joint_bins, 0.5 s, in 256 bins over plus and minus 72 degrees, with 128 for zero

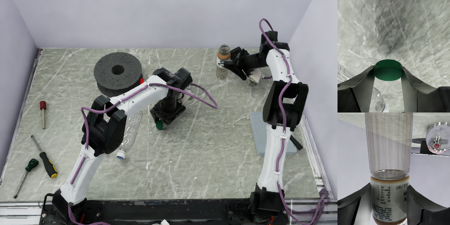R joints -8 143 129 -57 -45 111, 566 -242 119, 33 67 -66, -92 38 -8, 42. L joints -43 134 117 -69 -1 1, 322 9 46, 7 -4 -100, -69 -72 -2, 38. Camera -176 13 948, 52 -3 -86, -2 -100 2

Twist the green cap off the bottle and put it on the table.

128 130 125 132 127 129 86 128 131 126 131 128 130 69
